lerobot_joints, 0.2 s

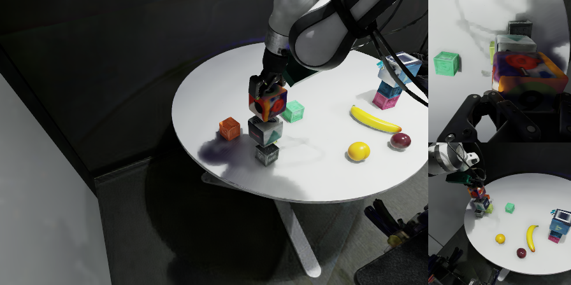R joints 6 33 9 -114 -16 158 21, 638 181 216, 22 3 -98, -13 99 0, 67. Camera 152 533 657, 65 -24 -72, -42 -90 -9
{"j1.pos": 6.3, "j2.pos": 32.7, "j3.pos": 9.2, "j4.pos": -114.0, "j5.pos": -16.5, "j6.pos": 157.8, "j7.pos": 21.4, "grip.pos": 76}

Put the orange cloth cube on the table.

{"j1.pos": 5.7, "j2.pos": 31.8, "j3.pos": 9.9, "j4.pos": -114.3, "j5.pos": -15.7, "j6.pos": 156.5, "j7.pos": 19.9, "grip.pos": 30}
